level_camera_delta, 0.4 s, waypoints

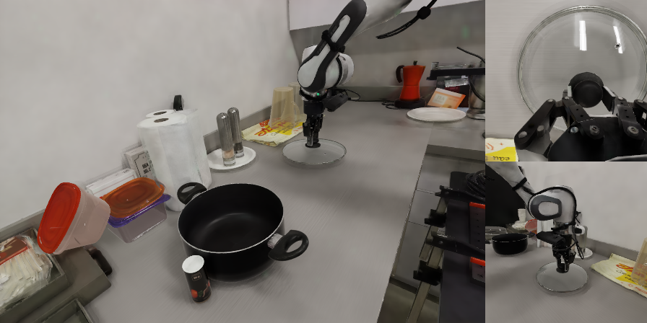R 233 366 866, -1 100 0, -63 -1 -78, 46. Camera 437, -5 44 90, 99 12 0

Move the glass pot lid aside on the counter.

R555490578500500499460
